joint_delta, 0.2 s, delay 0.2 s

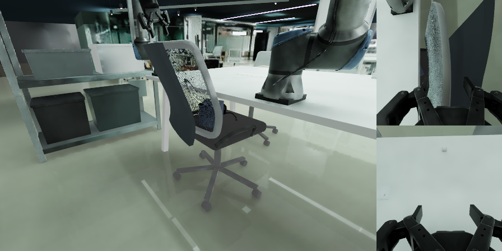R joints -72 -54 -111 -76 81 15, 381 -545 433, 49 -1 -87, -1 -100 0, 88. L joints -202 -95 -105 -52 105 -18, -279 -30 251, 12 -38 -92, -99 2 -14, 67. Camera -717 -849 192, 54 75 -39, 81 -59 -2

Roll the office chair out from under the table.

L516463470570495516496
